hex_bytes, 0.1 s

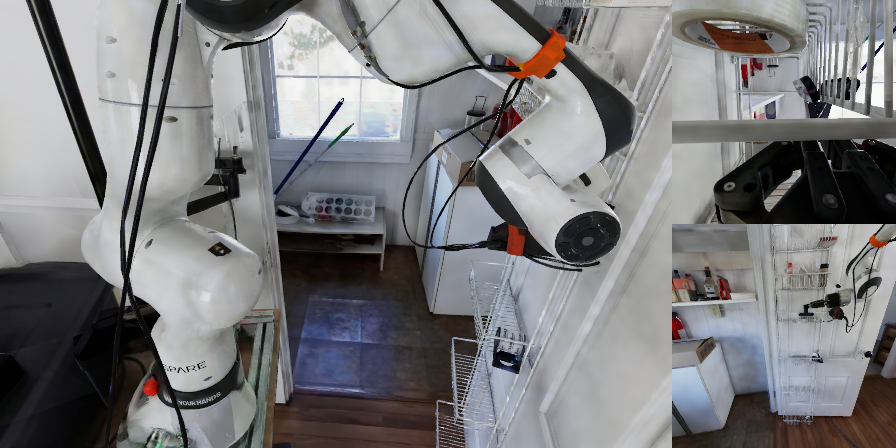R 359 298 669, 21 21 96, -98 0 21, 12. Camera 631, 1 53 85, 100 -1 0

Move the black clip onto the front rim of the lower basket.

7FC7FF8008157FE7FDFFF
